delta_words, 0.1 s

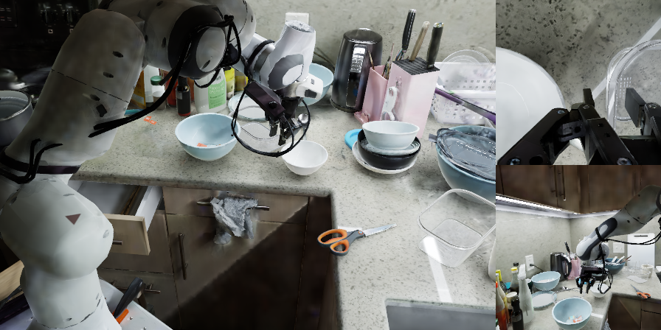R 84 706 1075, -12 98 12, -58 -17 80, 34. Camera 766, 0 60 80, 100 0 0

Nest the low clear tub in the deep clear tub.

R right 5 down 6 away 12 tipaway 1 close 1
